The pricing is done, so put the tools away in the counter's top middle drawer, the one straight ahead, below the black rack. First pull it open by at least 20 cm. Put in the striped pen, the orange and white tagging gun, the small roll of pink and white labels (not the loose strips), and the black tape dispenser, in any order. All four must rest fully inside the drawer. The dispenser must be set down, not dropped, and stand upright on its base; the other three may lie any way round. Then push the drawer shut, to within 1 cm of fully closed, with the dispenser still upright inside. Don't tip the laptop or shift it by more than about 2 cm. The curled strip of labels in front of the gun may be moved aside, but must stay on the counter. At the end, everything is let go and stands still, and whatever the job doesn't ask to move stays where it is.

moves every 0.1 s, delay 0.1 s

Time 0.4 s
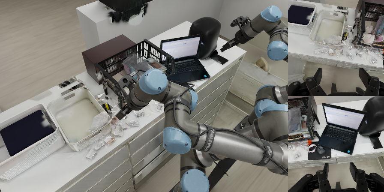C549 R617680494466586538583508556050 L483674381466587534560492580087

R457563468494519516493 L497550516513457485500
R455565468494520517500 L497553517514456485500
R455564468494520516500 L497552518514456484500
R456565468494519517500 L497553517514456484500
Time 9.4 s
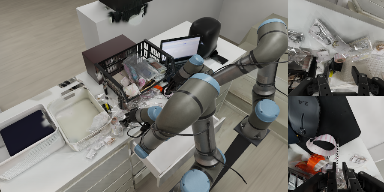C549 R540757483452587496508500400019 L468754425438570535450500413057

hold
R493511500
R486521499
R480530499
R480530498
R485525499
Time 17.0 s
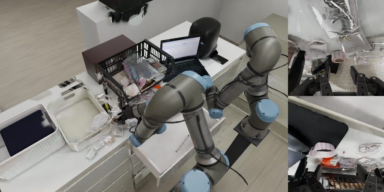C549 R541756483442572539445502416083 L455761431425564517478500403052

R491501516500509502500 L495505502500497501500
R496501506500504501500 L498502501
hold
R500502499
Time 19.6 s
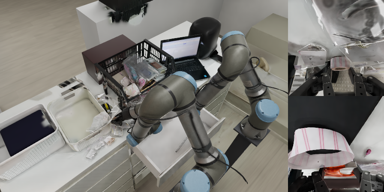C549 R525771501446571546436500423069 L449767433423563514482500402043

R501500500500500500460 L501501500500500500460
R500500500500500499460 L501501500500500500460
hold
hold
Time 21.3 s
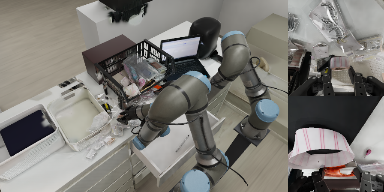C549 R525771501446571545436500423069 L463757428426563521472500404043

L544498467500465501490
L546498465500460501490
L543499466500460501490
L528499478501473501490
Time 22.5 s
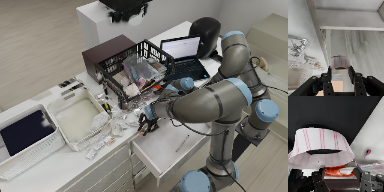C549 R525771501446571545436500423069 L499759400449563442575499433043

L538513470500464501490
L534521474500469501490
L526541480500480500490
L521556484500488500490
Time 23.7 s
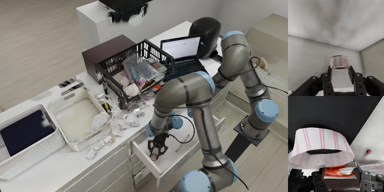C549 R525771501446571545436500423069 L517813386469563429592500460043

L503531500
L502522500
L501514501
L500511501
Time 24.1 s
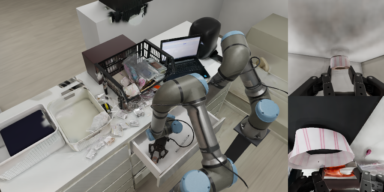C549 R525771501446571545436500423069 L518824386468563429591500459043

L500507501
L500504501
L500501500501500500514
L500501501501500500511
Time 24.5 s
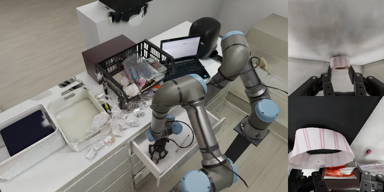C549 R525771501446571545436500423069 L518826386468563429591500459042

L500501500500500500511
L499500501500500500505
hold
hold
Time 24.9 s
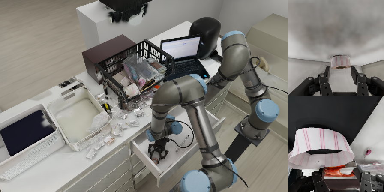C549 R525771501446571545436500423069 L518826386468563429591500459054

hold
hold
L500487502
L501473504
R501493496 L498449503503506499500
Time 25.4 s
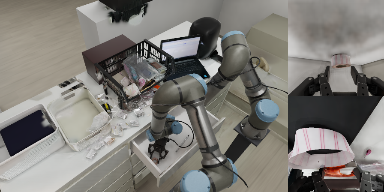C549 R525771501446571545436500423069 L518824386468563429591500459054

R501486491 L495436501505512497500
R506482477500497501490 L489429499506520495500
R510484467500495501490 L486432501505523495500
R521487456500499501490 L479445503502532494500
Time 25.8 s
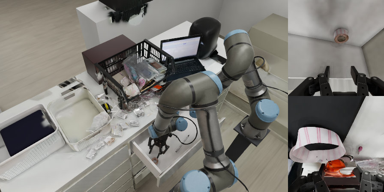C549 R526768496445571544437500422069 L515802387460568439583499445054

R528487453500504500490 L474456505500538493500
R545487451500519500490 L470468506497544492500
R532491470500516500490 L479478504497531495500
R540491470500525501490 L480481505497531496500
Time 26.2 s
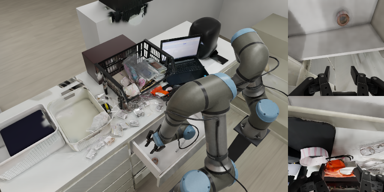C549 R538764480451571550430501429069 L506786389443573462549493413054

R522495484500515501490 L486487504498521497500
R537492471500524501490 L480482504497530495500
R524495483500516501490 L486487504498521497500
R537492472500524501490 L480481504497531495500
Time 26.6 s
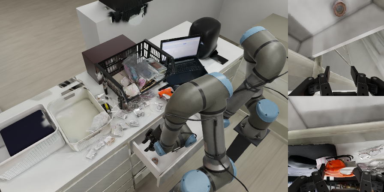C549 R549762472464571560414501449069 L500780390437575479518489402054

R528494482501518501490 L486487504497522497500
R539494472500526501490 L479481505491534497500
R527497482500519501490 L488489505493521500500
R540498471500528501490 L482483506489532499500
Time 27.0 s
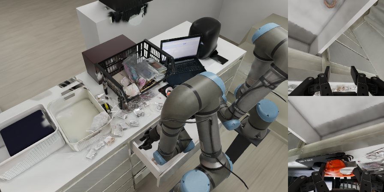C549 R562760463482571568404501474069 L494775392435576497484482403054

R540512474500528500490 L483484509484533503500
R546522470500533501490 L478480511476543506500
R533546484500526501490 L484486513472538512500
R524560492500521501490 L485489512470535514500
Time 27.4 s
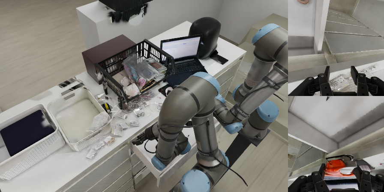C549 R576766454507571570400500509069 L487768395433574509447461425054

R514575501500516500490 L488491513468532517500
R511578505500513500490 L488492513468532518500
R507580508500511500490 L489492514468532518500
R506579508500510500490 L489492513468533518500
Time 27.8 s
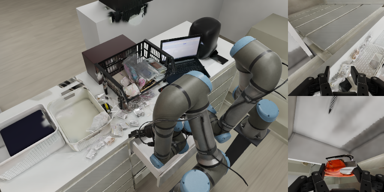C549 R582792454521571568404500529069 L482764400423562512437427473054

R502571508500508500490 L490491513468533517500
R500563508500505500490 L490492513468533517500
R496550508 L489492513468532517500
R496545508 L488493514468532518500
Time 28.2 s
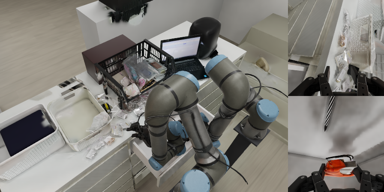C549 R583817457527571565407500538069 L478761405417551523456415529054

R496531505 L489492514469532518500
R497523503 L489493514469533518500
R498514501 L488493515468532518500
R499512501 L487494516467530519500
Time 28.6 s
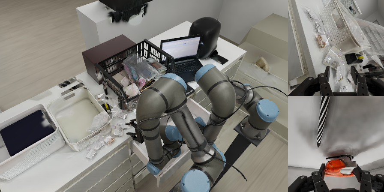C549 R582828459527571565407500538069 L474758410419544538496430571054

R500506500 L483495519469523520500
R499503500 L480497522472518521500
R499501500500500500516 L475500526475512523500
R499501500500500500516 L474503528475510524500
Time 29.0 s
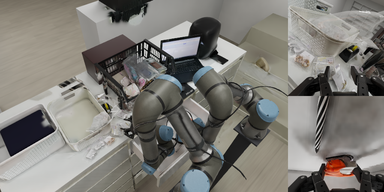C549 R582831459527571565407500538069 L467756417420539545532465588054

R500500500500500500516 L472504530477507525500
R500500500500500500510 L471504530477506525500
L472505530483504521500
L474506528487503516500
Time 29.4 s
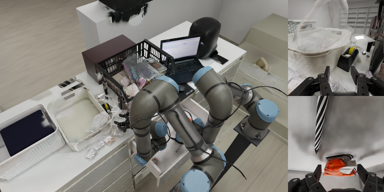C549 R582831459527571565407500538084 L457757428414525543546503589054

L478507526494501509500
L480508524497500506500
L485507518
L489507513
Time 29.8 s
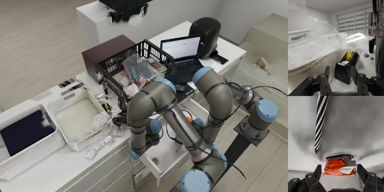C549 R582831459527571565407500538084 L448758437411518543545516588054

L496504506
L499503503
L501502501
L501502501
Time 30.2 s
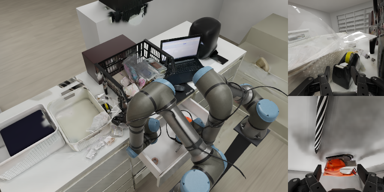C549 R582831459527571565407500538084 L446760439411518543545516588054

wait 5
R500488500
R500476499
R503453496499499500500
R507441492499498500500
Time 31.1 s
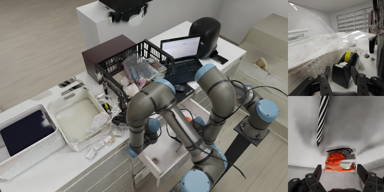C549 R582825459527571565407501538084 L447760439411518543545516588054

R512426496493489499500
R513421502488481499500
R518418512482472498500 L498500502500499501505
R519419516481470497500 L495500503499499501505
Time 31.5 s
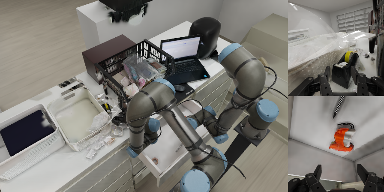C549 R586799458518577561403505522084 L447760439411518543545516588054

R527426524479467497500 L493500506499499501505
R532431527479467497500 L492500506498499500500
R539439533478466497500 L492499506
R540443533479466497500 L494500505
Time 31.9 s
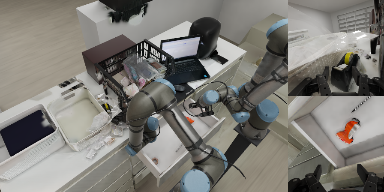C549 R596773467500590543402509480084 L444760441411518541544518588059

R528464523486478498500 L497498504
R526468521488480498500 L497499503
R526469522487480498500 L497499504
R527466525487479499500 L496499504
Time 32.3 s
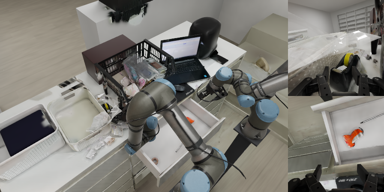C549 R608759476493597523414506450084 L443760443410518541544518588059

R520476517490485499500 L496500504
R509489508496493499500 L498500502
R504494504498497500500
R499499500
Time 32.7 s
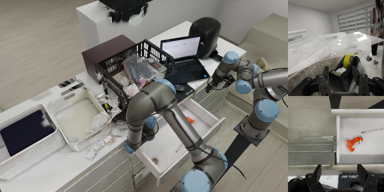C549 R614751482491599510424500435084 L442760444410518541544518588059

hold
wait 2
L500500500500500501460
L500500500500500501460
L500500500500500500460
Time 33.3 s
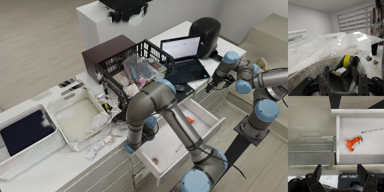C549 R614751482491599510424500435084 L442760444410517541544519588055

L500500501499500500460
L500500501499500500460
L500500501500500500460
hold
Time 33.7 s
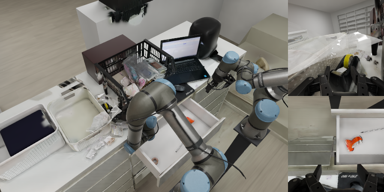C549 R614751482491599510424500435084 L442760444410517541543519588053

hold
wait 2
L501500499499499500490
L503500498499497500490
L506500496500495500490
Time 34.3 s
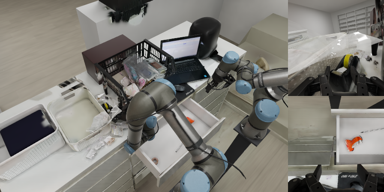C549 R614751482491599510424500435084 L442760444410518540543519588052

L507500496500493500490
L506500496500494500460
L505501497500494500460
L503501498500497500460
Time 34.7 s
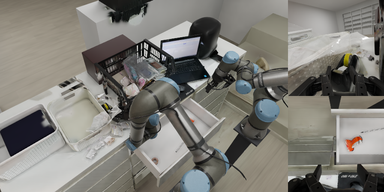C549 R614751482491599510424500435084 L444760442407518533536519591047

L502501500500499500460
L500501500499501500460
L500501500500500500463
L500501499500500500467
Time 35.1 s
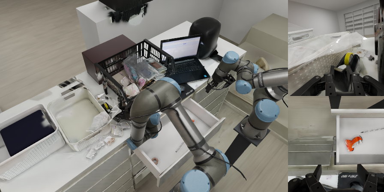C549 R614751482491599510424500435084 L445760442407517532535519592032

L500501499500499500468
L500501500499500500470
L500501500499500500470
L500501500500500500471
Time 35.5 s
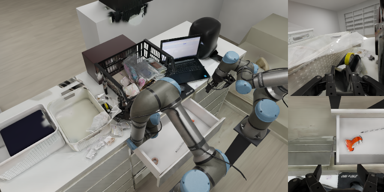C549 R614751482491599510424500435084 L445760442407517531534519592029

hold
L499500499500502500529
L499500498500505500529
L498500498500506500529
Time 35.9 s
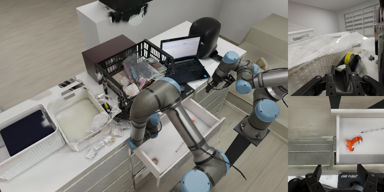C549 R614751482491599510424500435084 L445760442407517533536519591033

L498499499501506500520
L496498501501505501507
L496498502500506501500
L495498504500503501500
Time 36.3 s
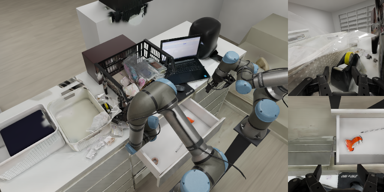C549 R614751482491599510424500435084 L444760442410517540543519588058

L495500504
L494498505
L495499505
L497499504
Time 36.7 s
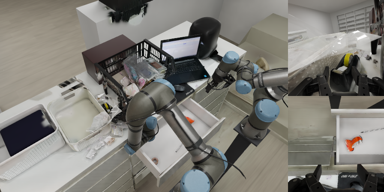C549 R614751482491599510424500435084 L442760444411517541544519588058

L498499502
L502499502501502500500
L503499502501504500500
L505499503501506500500
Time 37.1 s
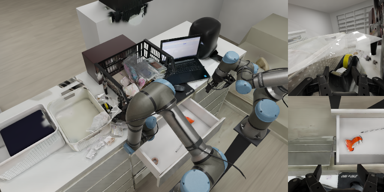C549 R614751482491599510424500435084 L442760445411517543545519587058

L506499504500507499500
L507499505500508499500
L507498505500508500500
L505498504501506501500
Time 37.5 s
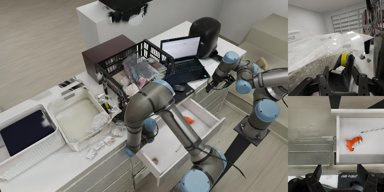C549 R614751482491599510424500435084 L444761446416518550553518583058

L504498503501505500500
L502500501
hold
hold
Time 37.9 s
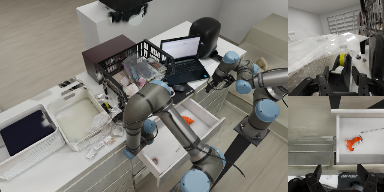C549 R614751482491599510424500435084 L445760447418518555558518580058

hold
L500499500
L499499499
L497500499
L496500500500501500500
L495500501501501499500
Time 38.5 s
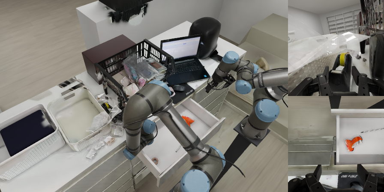C549 R614751482491599510424500435084 L445760447419518555558518579058

L495501501
L497500500
L498499500
L499499500500501500460
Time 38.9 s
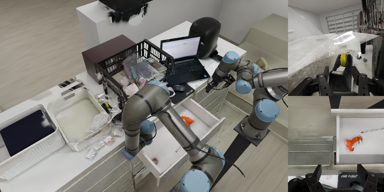C549 R614751482491599510424500435084 L444761447419518556559517579058

L499498500500501500460
L499498497500498500460
L499497495500496500460
L499496492501494501460
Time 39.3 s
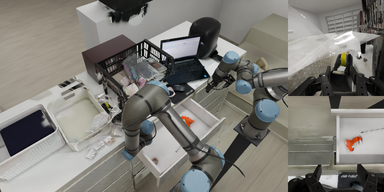C549 R614751482491599510424500435084 L444761447419519556559517579049

L499496491501494501460
L505497487501494501490
L510498484500495500460
L514499482500496500460
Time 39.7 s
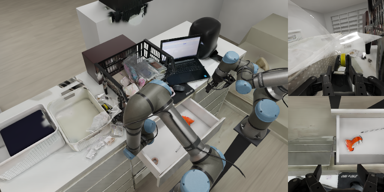C549 R614751482491599510424500435084 L444760443415518550552517584044

L514498483500496500460
L512498486500497500460
L509498489500498500460
L505498494
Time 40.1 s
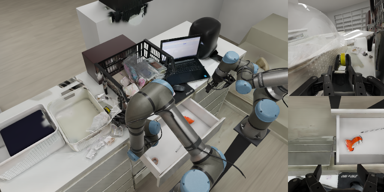C549 R614751482491599510424500435084 L449760437413519546549517586042

L502498498
L500498500
L500498500
L500498500
L500498500
L500498500
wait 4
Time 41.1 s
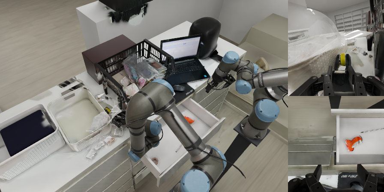C549 R614751482491599510424500435084 L450760436413518545548517586042

hold
L502500498500499500490
L505500496500498500490
L507500495500497500490
L508501496
L505501498500498500516
L502501499500499500516
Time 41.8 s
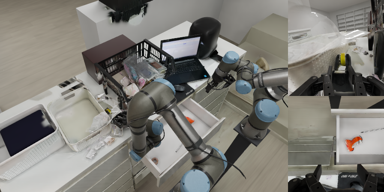C549 R614751482491599510424500435084 L452760434411518543546517587042

L500501500500499500516
L500502500500500500510
hold
L501502500
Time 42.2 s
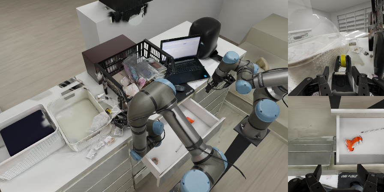C549 R614751482491599510424500435084 L452759434411518542545516588058

hold
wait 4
L498502502501501498500
L495503504502502497500
L491504506503503495500
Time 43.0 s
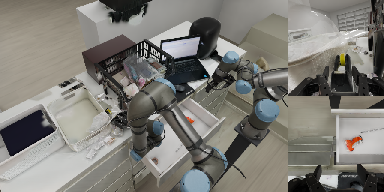C549 R614751482491599510424500435084 L452760434412519543546516588058

L489503507504503495500
L490502506503502495500
L491502506503501495500
L493501504502501496500
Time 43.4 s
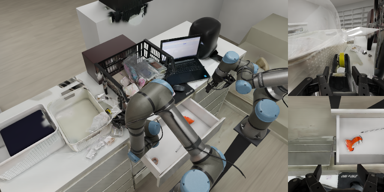C549 R614751482491599510424500435084 L449762437414523546549509586058

L493501504502501496500
L494501503501500497500
L494501504501500496500
L496499502
